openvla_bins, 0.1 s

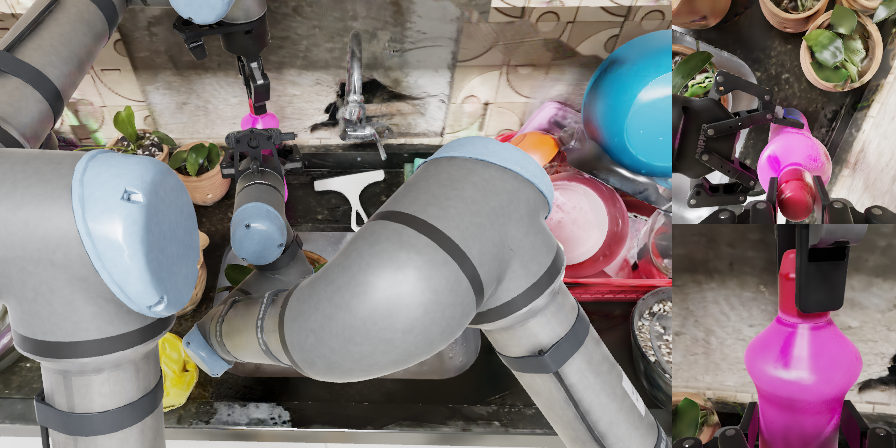R -135 -146 976, -9 -54 84, 99 -10 4, 62. L -136 -208 906, 3 63 78, -37 -72 59, 29. Camera 948, -3 -63 -78

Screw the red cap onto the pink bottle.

128 128 128 128 128 128 66 128 128 128 128 128 128 15
